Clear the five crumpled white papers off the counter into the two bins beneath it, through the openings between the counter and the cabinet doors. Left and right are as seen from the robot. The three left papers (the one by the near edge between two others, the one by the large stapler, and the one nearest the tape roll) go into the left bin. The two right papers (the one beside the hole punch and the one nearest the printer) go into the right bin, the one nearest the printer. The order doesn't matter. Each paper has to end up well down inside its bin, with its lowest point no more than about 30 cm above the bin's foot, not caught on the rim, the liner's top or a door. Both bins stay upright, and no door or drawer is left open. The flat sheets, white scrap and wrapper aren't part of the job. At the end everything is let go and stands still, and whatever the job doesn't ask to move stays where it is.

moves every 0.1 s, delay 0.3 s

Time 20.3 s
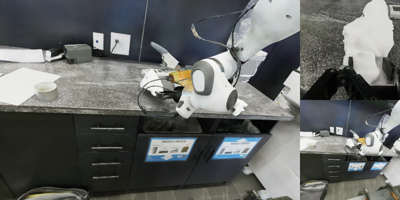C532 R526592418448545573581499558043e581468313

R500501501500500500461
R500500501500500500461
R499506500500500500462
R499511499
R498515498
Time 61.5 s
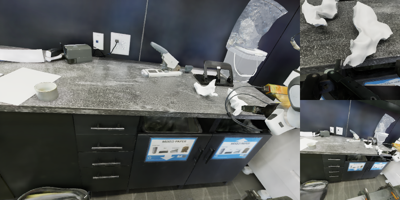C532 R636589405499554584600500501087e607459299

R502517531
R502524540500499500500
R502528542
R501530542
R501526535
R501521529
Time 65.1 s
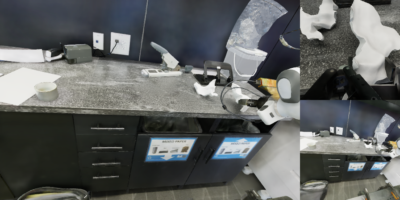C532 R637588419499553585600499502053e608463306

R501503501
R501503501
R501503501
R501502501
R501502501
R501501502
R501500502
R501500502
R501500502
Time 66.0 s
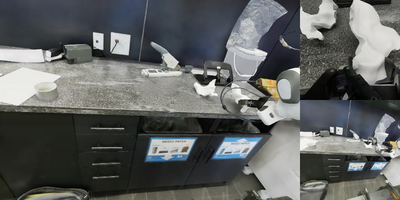C532 R637589419499553585600499502052e608463306

R501500502
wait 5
R509500489500504502490
R518500479499508503490
R532501461499515506490
R542499447500521508490
R545498438500524509490
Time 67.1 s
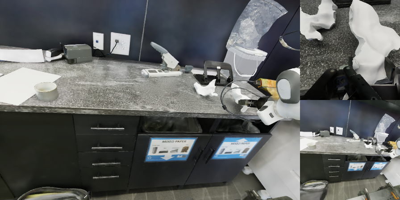C532 R638589419500553585600500501052e609463306

R544496435501524509490
R539501438500522509490
R534508442499521509490
R527524450496518509490
R523538457494515508490
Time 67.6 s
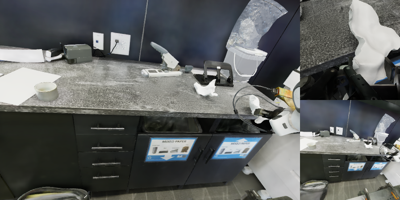C532 R655594402515557581597507477052e612462302

R517556470491510508490
R514572480489507507490e515537542
R510580503491500504490e515550554
R506582523493493501490
R499572548498485497490
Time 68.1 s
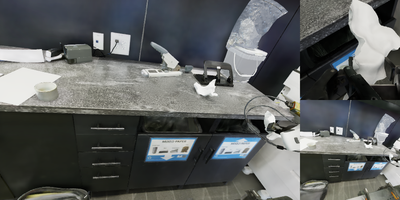C532 R666607385525565572589514457051e616466305

R496562564503481495490
R495545568507481494490
R495533567509482494490
R494522564510483494490
R493516562511484493490
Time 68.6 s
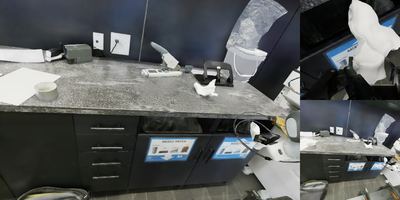C532 R666631399515565575595511471051e622484320

R490512564513485493490
R488512565515485494490
R486512564515486494490
R486512562516486494490
R488510551513488495490
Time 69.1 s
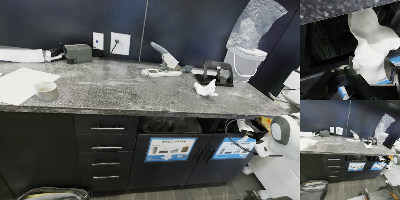C532 R664636419505552585599508489051e624499328

R489509541511490496490
R493507527507494497537
R495504517504496497537
R496502509502498498537
R496500505501498498529
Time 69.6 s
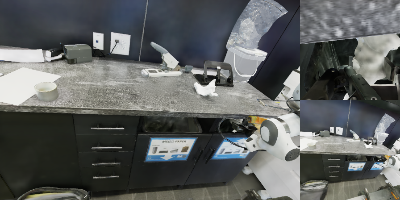C532 R660638438494537593600504504051e625513332

R496499503501498498520
R496500502501498499512
R496500501
R497501501
R498501500
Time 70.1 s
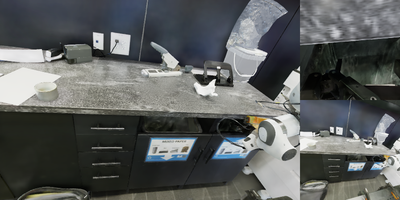C532 R660639441493534594600502506087e625516333

hold
hold
hold
hold
hold
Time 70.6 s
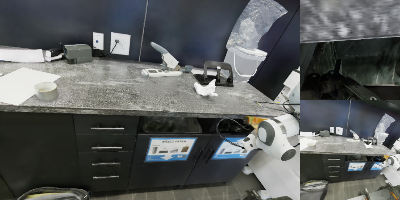C532 R659639441492534594600502507087e625517333

R496503488497500500500
R492507475495500501500
R483500454490500502500
R476490436486499502500
R469466428484499501500
R466447425483499500500
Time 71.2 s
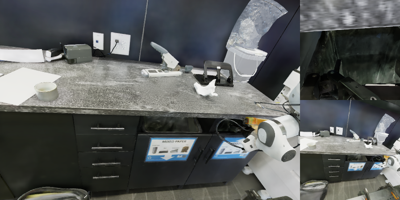C532 R657642437491537593600503508087e625513332

R461429429484498499500
R456418433486498498500
R451411447489497498500
R447408458492497498500
R443413479496496498500
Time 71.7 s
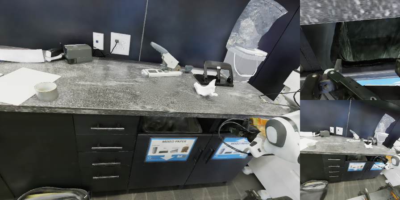C532 R648633420488550586599505510087e621496327

R441419495499495499500
R442432511501493499500
R445443521502493500500
R453456524501494500500
R460466524501495500500
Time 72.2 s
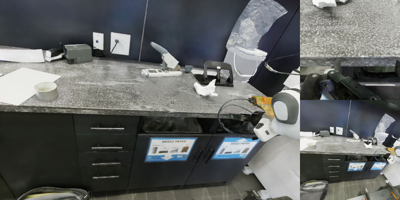C532 R629604415484553583598501518087e610470314

R472475521
R480481517500498500500
R490488508
R497493502
R502497498497502501500
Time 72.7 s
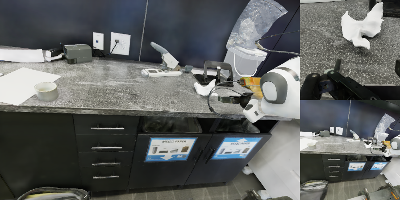C532 R612589426476549584596498528087e603465309

R503498496497503501500
R503498496497503501500
R503498496497503501500
R501497497498502501500
R500496498
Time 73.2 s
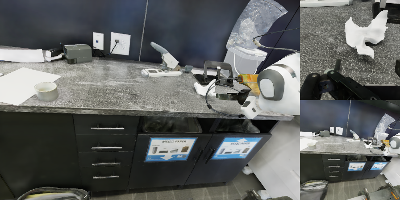C532 R610587428475548584596498530087e602465310

R499496498
R499497498
R499498498
R499500498
R500501498
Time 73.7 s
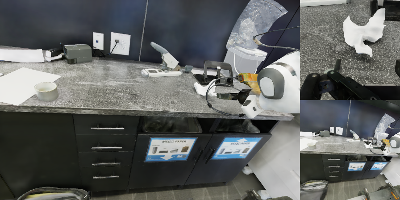C532 R610587428477550583596499527087e602465309

R500501498
R500501498
hold
hold
hold
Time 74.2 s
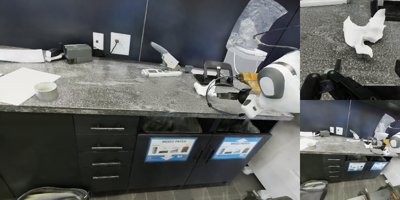C532 R610587427477550583596499527087e602464309

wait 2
R498504509
R496508518500498500500
R493516531
R491524543500497500500
R490531547
R490536547
R492534541
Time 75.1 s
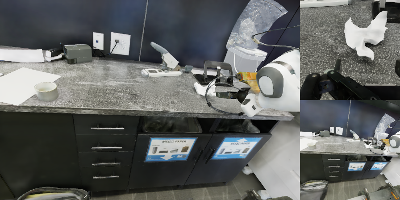C532 R609586431475549583596499529087e602466311

R495530535
R498524527
R500518521
R501515515498502500460
R501513512498502500460
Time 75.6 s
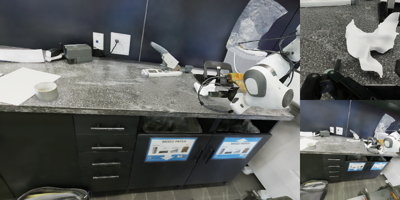C532 R605593442473549583595499532087e601474319

R500512510499501501460
R500512509499501501460
R500512508499501501460
R500511507499501501460
R500511507499501501460
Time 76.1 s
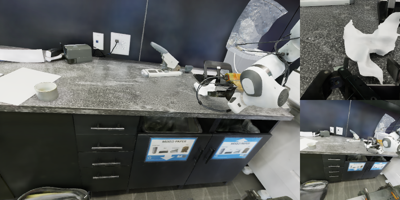C532 R605595444473549583595499531056e601477322

R500510506499501500462
R500508505499501500471
R501508502499501500477
R501502499499501500478
R502496497499501500478
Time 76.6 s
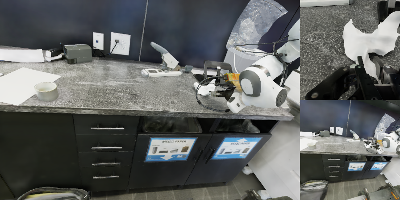C532 R605595446473549583595499531022e601478322

R504485491
R506474485
R507469479
R508465474
R505471476
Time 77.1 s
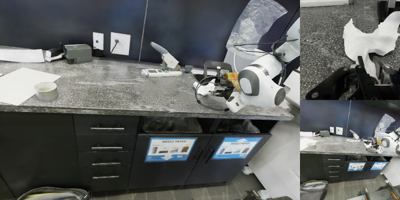C532 R605595447474550583595499531022e601478322

R502478479
R499485482
R497489485
R497490487
R499491489
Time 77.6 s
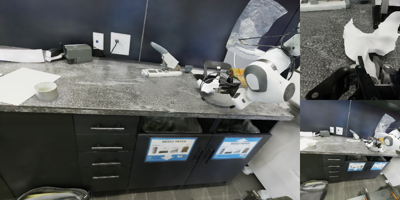C532 R608589444475550583596499530022e601473318

R500492492
R500495495
R500498498
hold
R499502503
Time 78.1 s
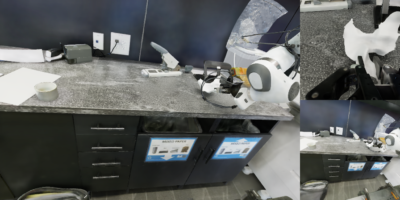C532 R607586440474550583595499530022e601470316

R499502503
R500501504
R500502503
R501502503
R501503503
R501503502
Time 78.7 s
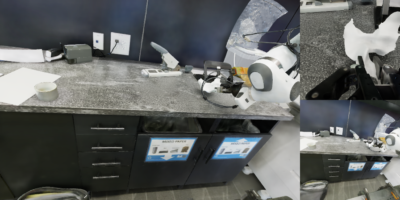C532 R607586440474550583595500530022e601469315

R501503502
R501502502
R501501503
R501500503
R501500503
hold
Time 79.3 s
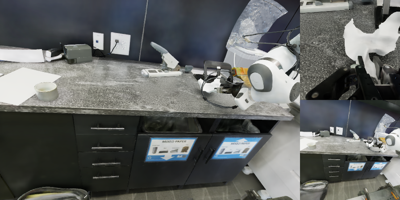C532 R607586440474550583595500530022e601470315

hold
hold
hold
hold
R508499488498504502490
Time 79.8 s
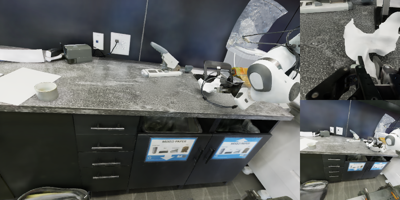C532 R607586441474550583595500530022e602470315

R516497477498507504490
R530495457496514507490
R541490439495520510490
R546485425495524511490
R547480418496526512490
R544480416496526511490
R541482416497526511490
R539487418497525510490
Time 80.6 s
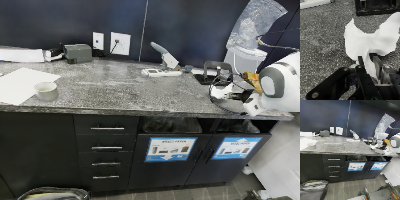C532 R623588425487553584599509509022e604465308

R538491421496525509490
R537498424495524508490
R536504428495524508490
R533517436493521506490
R531528444491518505490
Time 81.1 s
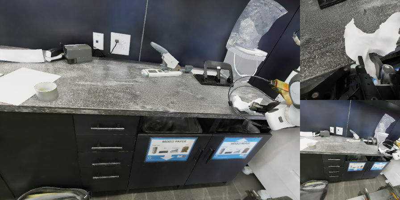C532 R639587401505556583597518482022e605457296

R526545463489511503490
R522560481488505501490
R516572508490498498490
R513581531492492496490e516555575
R509579555499487495490e515566578
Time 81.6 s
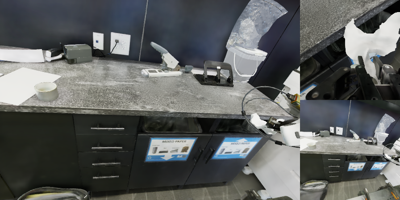C532 R652598381518565574589521460021e608458296

R505577569503483494490
R501566574507483493490
R501555573509484493490
R501542567511486493490
R501532563512487493490
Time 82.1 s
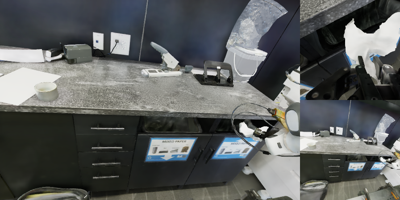C532 R654622398510564576595517473021e614476316

R500524560513488493490
R499520558513489494490
R497518558514489494490
R496517558515490494490
R496515549514491494490
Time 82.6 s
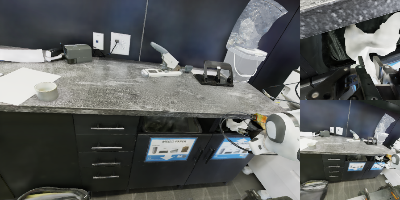C532 R654633421501550587599513492021e617496329

R497514541512493495490e512543507
R498510527508496497540e512529503
R500505517505498498540
R503501509503499499540
R502498505501499499540
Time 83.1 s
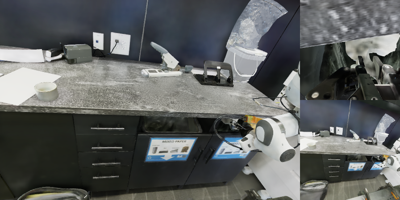C532 R652638436494536593600508503022e619510334

R501498503501500499540
R499498502501500500539
R499500500500500500531
R500500499500500500522
R501500499500500500513
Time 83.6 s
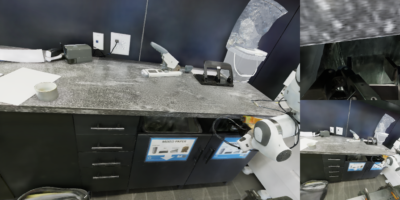C532 R653638439494534594600506505065e621514334

R500500499500500500505
hold
hold
hold
hold
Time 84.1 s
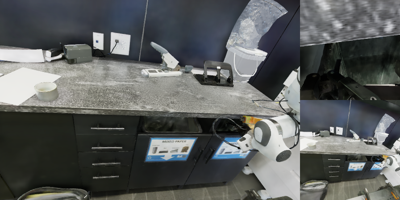C532 R653638439493533594600506505087e622513334

hold
R502506487498505504500
R504512475497509507500
R505506458490515513500
R505497446484519517500
R504479440480509509500e502438479
R502462439480498501500e498427474
R502456443484487492500
R503457445488481487500
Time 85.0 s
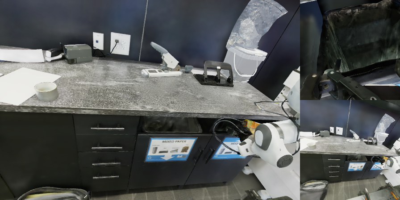C532 R654644429499542591599516494087e623510332

R502467454492482487500
R500477462495484488500
R498486474497490492500
R497490484498495496500
R497492490
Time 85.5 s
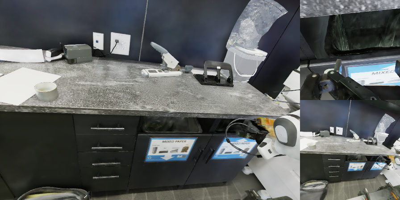C532 R656633412489557581599503512087e624493326

R498492494
R499492495
R499491495
R499492496
R499493497
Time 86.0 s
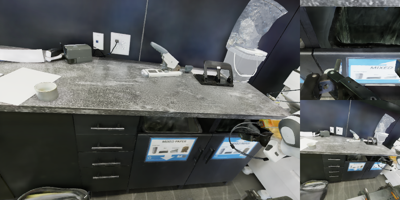C532 R655633409487559580599500516087e623490324

R499496499
hold
hold
R500502501
R501502501
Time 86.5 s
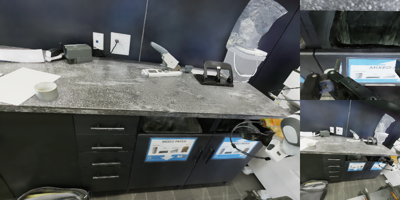C532 R655630407487559580599499516087e622488323

R501502501
R501502501
R501502501
R501502501
R501502501
R501502501
R501502501
R501502501
R501502501
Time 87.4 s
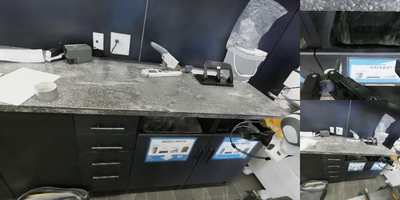C532 R655630407487559580599499516087e622488323

R501502501
R501502501
R501501502
R501500502
R501500502
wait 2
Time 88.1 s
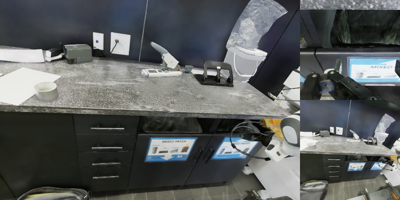C532 R655630407487559580599500516087e622488324

hold
hold
hold
hold
hold
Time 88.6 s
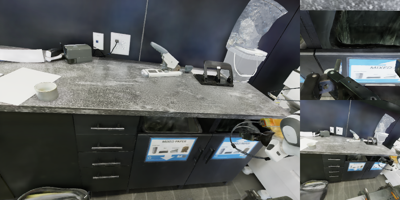C532 R655630408487559580599499516087e622488324

hold
hold
hold
hold
hold
